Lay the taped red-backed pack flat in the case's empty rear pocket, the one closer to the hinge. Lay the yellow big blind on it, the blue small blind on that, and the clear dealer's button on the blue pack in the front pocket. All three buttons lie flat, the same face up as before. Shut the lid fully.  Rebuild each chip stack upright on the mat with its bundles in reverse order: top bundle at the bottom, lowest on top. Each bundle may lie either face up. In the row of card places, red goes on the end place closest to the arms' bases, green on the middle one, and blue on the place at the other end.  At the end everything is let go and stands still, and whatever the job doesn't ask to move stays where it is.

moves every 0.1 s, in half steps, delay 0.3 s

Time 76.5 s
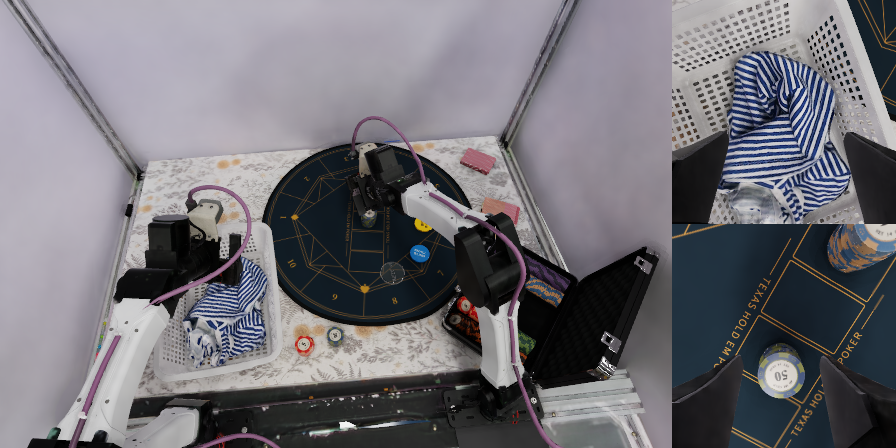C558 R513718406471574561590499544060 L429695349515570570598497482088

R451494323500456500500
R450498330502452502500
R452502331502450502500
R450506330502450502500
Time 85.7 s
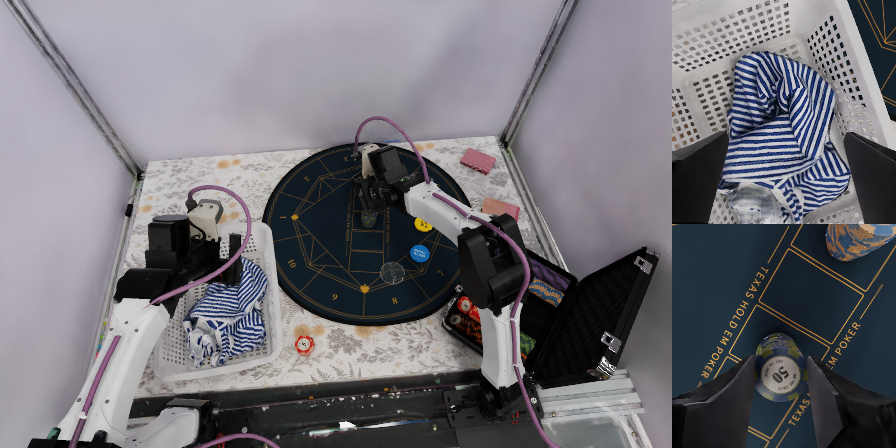C558 R514718405471575560590500544040 L429695349515570570598497482088

R494500499
R496498500
hold
hold
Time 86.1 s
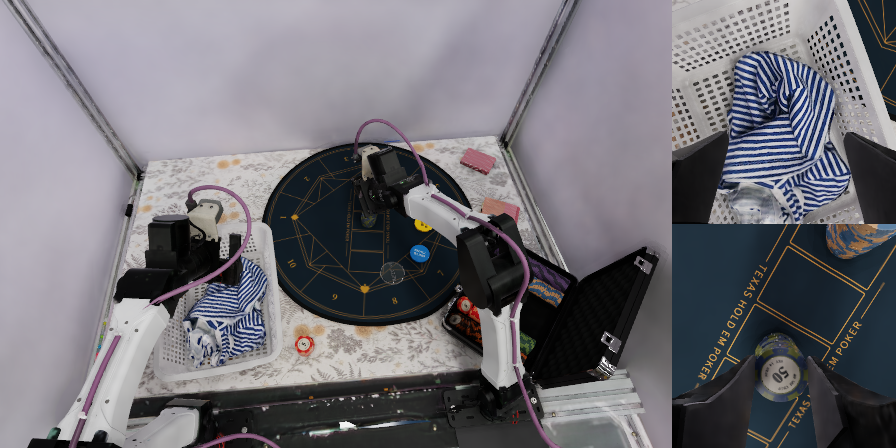C558 R514719404472575560590499544040 L429695349515570570598497482088

hold
R502500498498500500521
R502500498498500500521
R502498500498500500518
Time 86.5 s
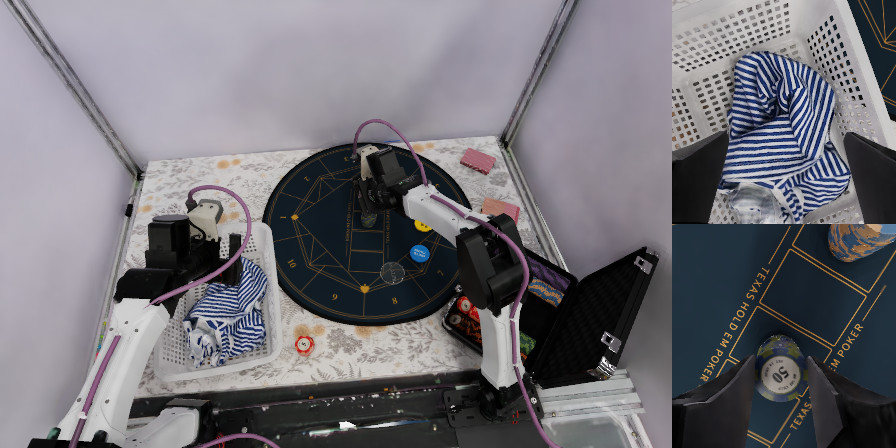C558 R514719404471574560590499544040 L429695349515570570598497482088

hold
R502482498
R500466498
R500444498
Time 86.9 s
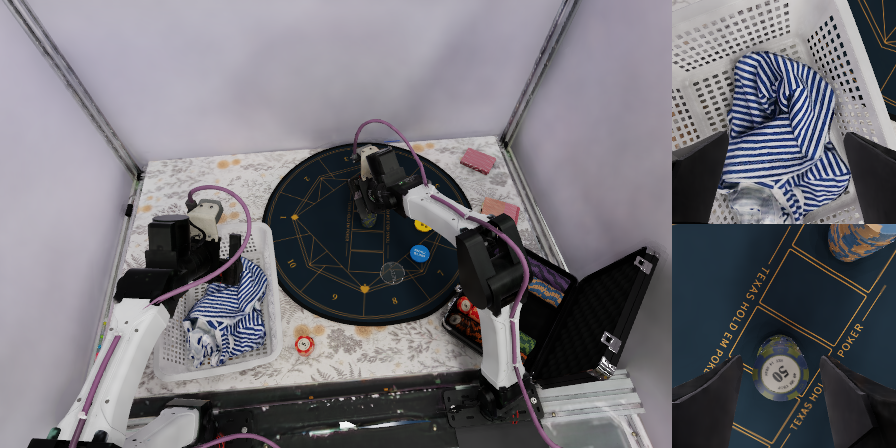C558 R514719404471574560590499544060 L429695349515570570598497482088

R500420502
R485426468502494502500
R472442433500488500500
R451462381498478500500
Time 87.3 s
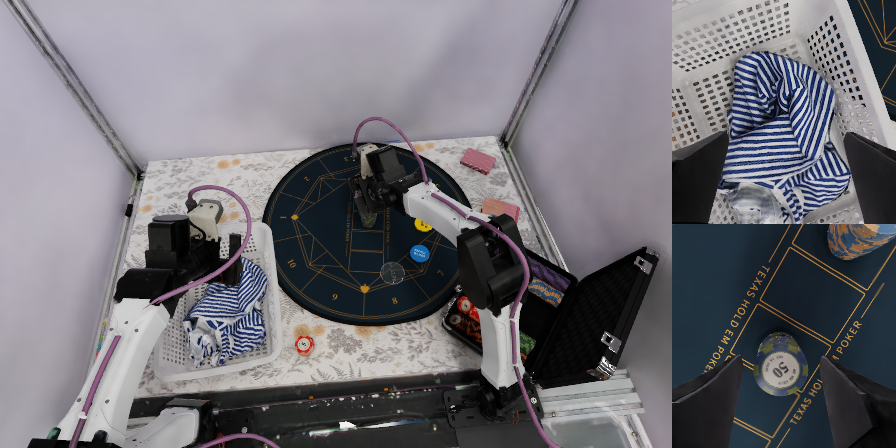C558 R514718404472575560590499544060 L429695349515570570598497482088

R436468349498470500500
R427474334500462500500
R427474340504460502500
R428476348506456505500
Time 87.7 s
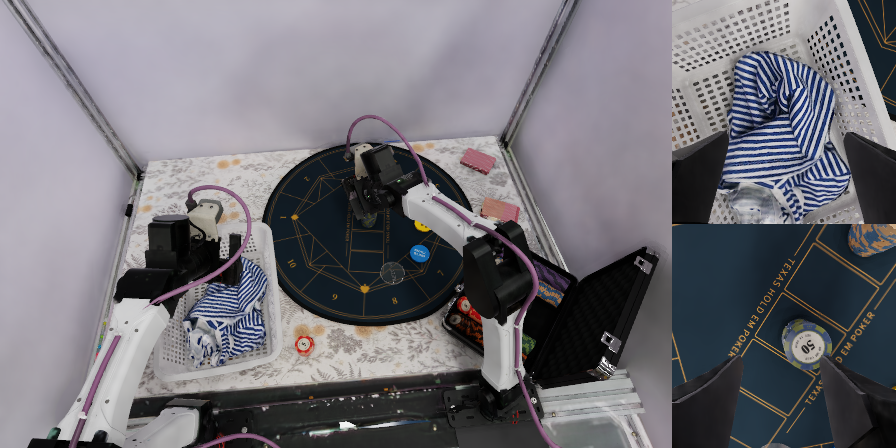C558 R509711395468576557587499550060 L429695349515570570598497482088

R428480350506452505500
R426484350506450505500
R424486348505446507500
R424490346503446506500
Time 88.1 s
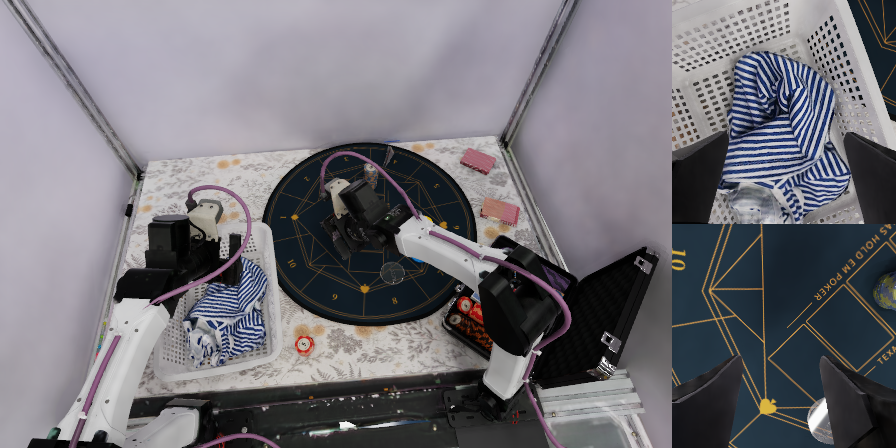C558 R498711372460577550577499564060 L429695349515570570598497482088

R424492346503448506500
R426496348504452504500
R428502348504456504500
R440508370504466504500
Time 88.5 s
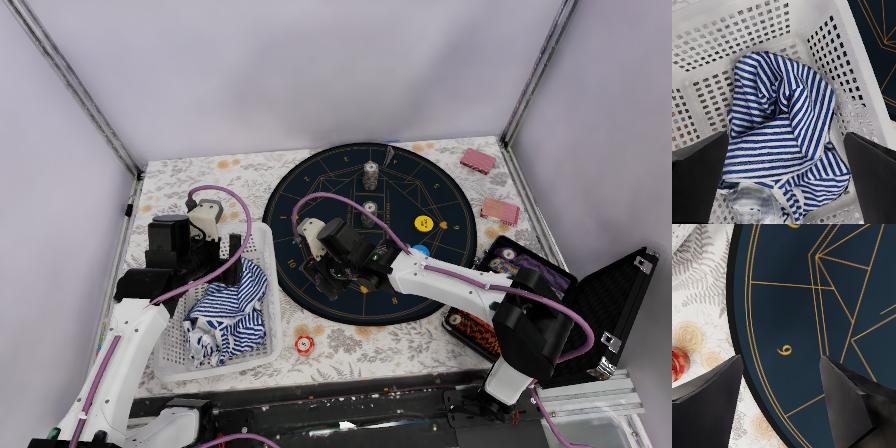C558 R485711345447577537556499583060 L429695349515570570598497482088

R452516393503476506500
R472522439502488504500
R486528475
R496522500
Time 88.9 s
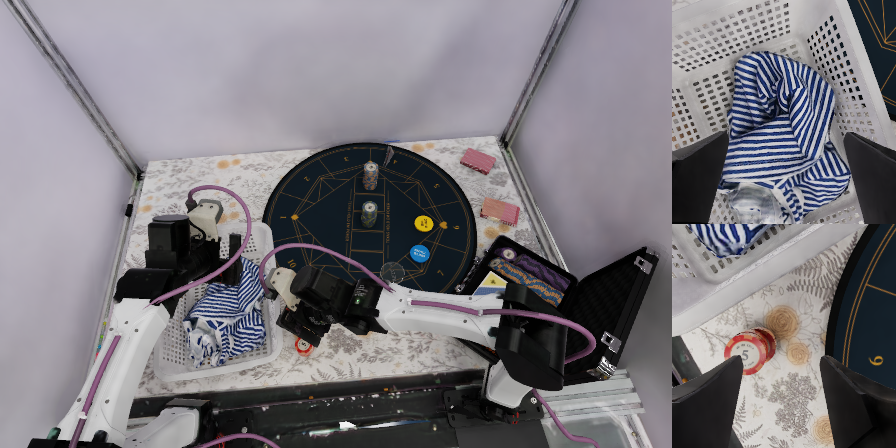C558 R473713323440576524536499593060 L429695349515570570598497482088

R500518504
R502512504
R502508502
R502510502
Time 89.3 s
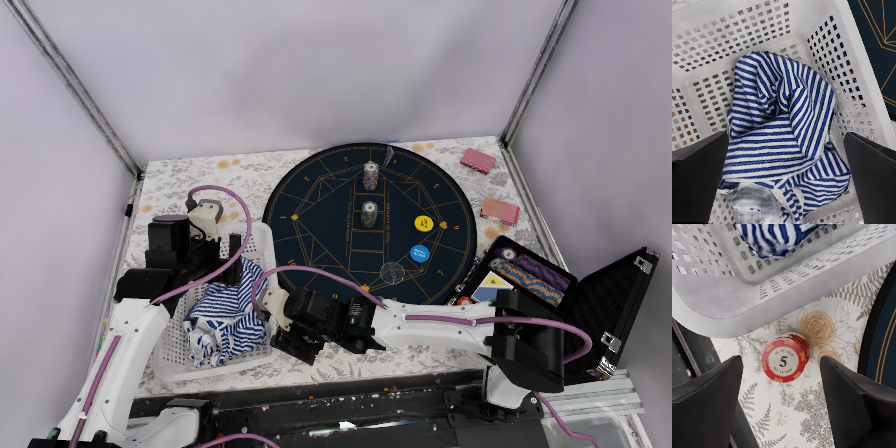C558 R470716314437575520530500595060 L429695349515570570598497482088

R504510502
R504510502
R504508500
R502504500
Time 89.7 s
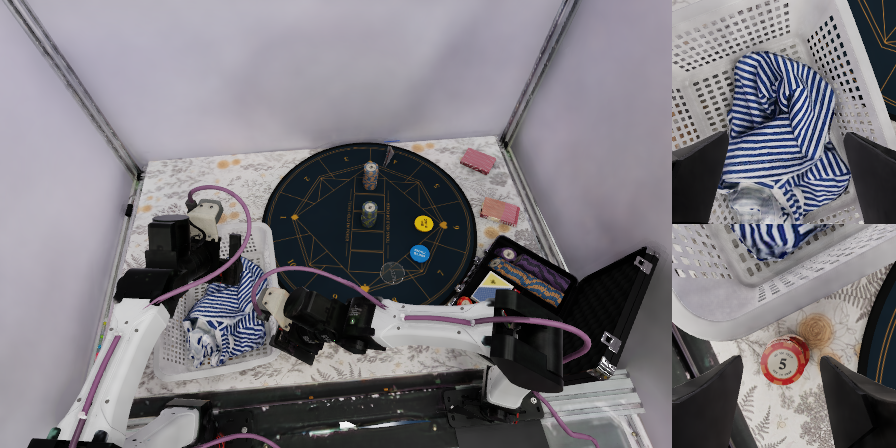C558 R469716315437574521531499595060 L429695349515570570598497482088

hold
hold
hold
R502508500
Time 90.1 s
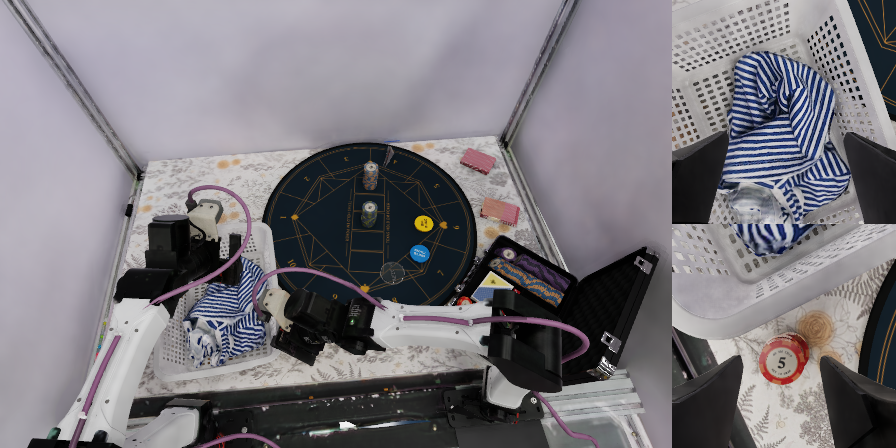C558 R470717315437575521531499595060 L429695349515570570598497482088

R502516500
R504532498
R502544500
R500538500
R496526502
R492506503
R492496503501500506500
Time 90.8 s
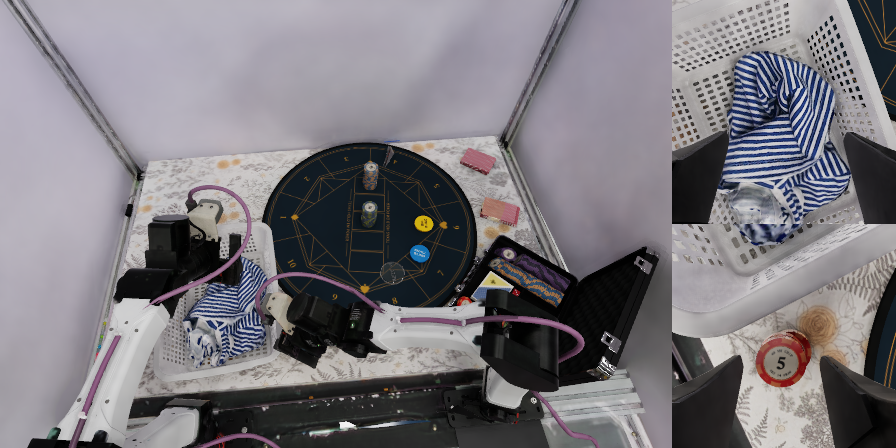C558 R471723314439576521531499595060 L429695349515570570598497482088

R494494501
hold
hold
hold
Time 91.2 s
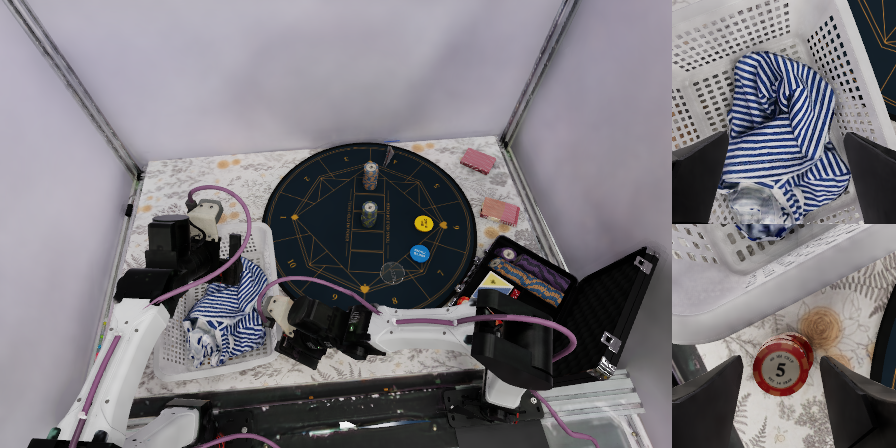C558 R471725315438575521531499595060 L429695349515570570598497482088

hold
hold
R500498500500500500466
R500498500500500500466
R500498500500500500476
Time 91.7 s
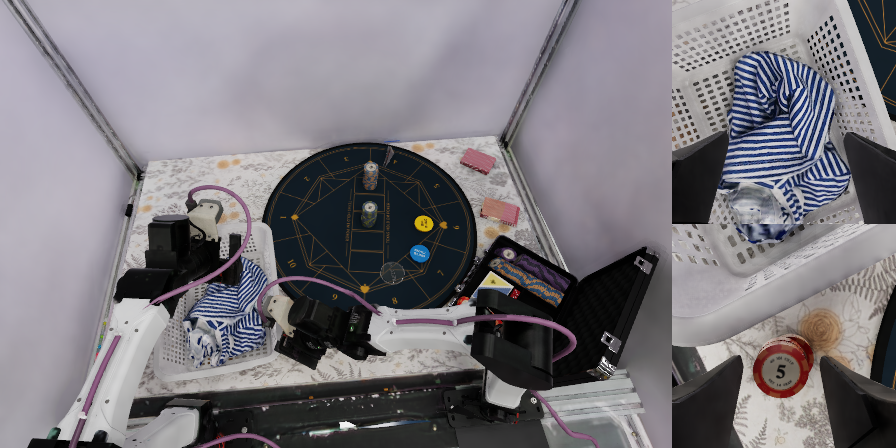C558 R470725315437575521531499595060 L429695349515570570598497482088

R500498500500500500487
R500498500500500500487
R500498500500500500487
R500484502
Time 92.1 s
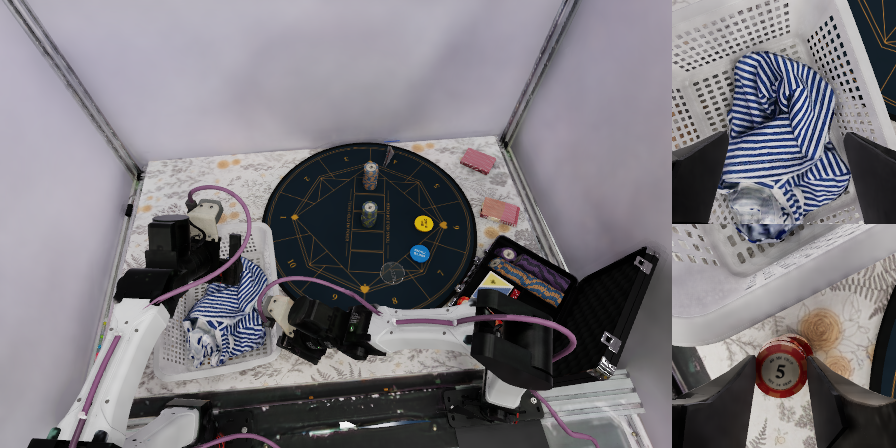C558 R470725315437575521531499595039 L429695349515570570598497482088

R502470502
R523454534500508500490
R544440566500516500490
R572438613502530502490
R585442641504540504490
R592460649504546504490
R599482646502548502490
R603500640500548500490
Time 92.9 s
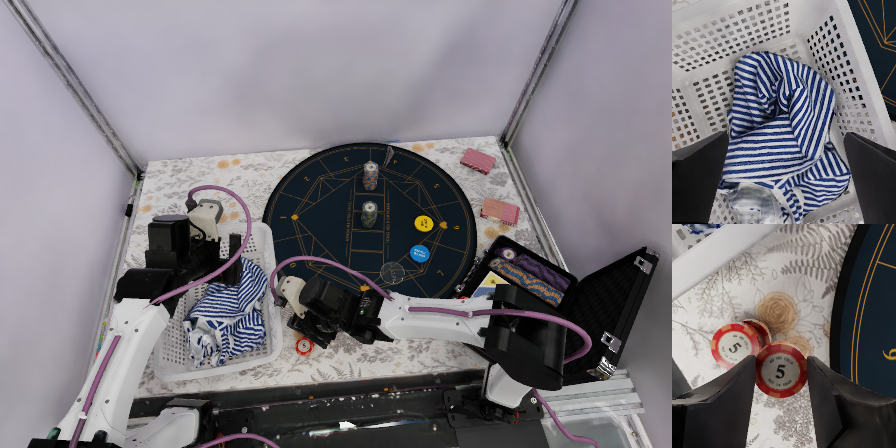C558 R479721326442576528543499590039 L429695349515570570598497482088

R605508641500550500490
R602522636500546500490
R596534636500542500490
R563554602502528500490
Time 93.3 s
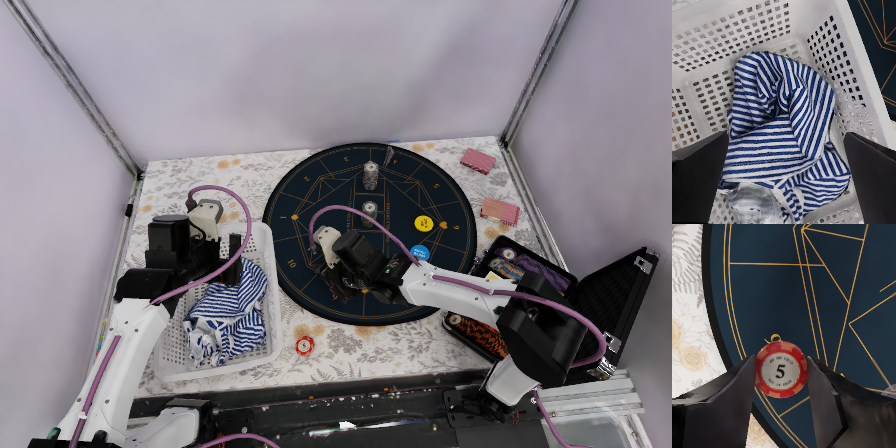C558 R494718350451575544566499575039 L429695349515570570598497482088

R531562571504516502490
R500546540508504505490
R488534519508498505490
R489516513506496505490
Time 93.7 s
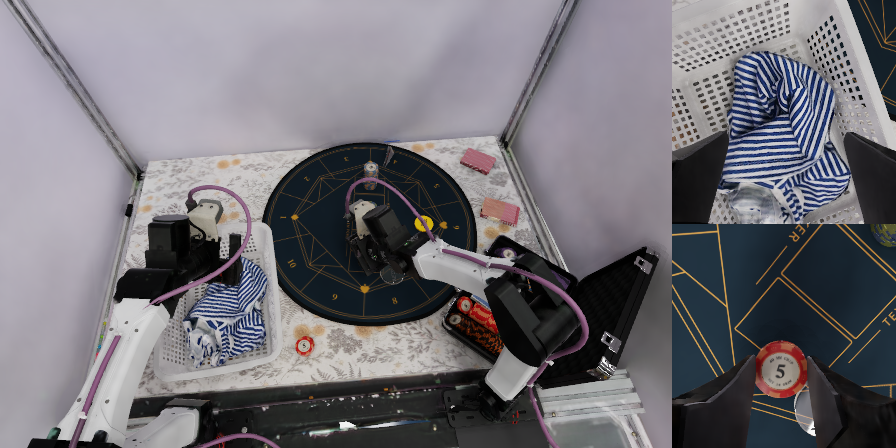C558 R511726368464577552582499558039 L429695349515570570598497482088

R489502513506496505490
R489496511506496505490
R491498507
R493500505
